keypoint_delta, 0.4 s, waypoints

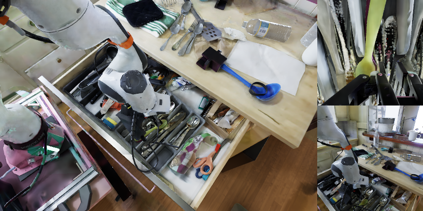R -31 744 305, 11 99 9, -65 0 76, 20. Camera 593, 0 89 45, 100 1 0

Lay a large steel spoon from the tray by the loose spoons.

R503511499486499515511499485
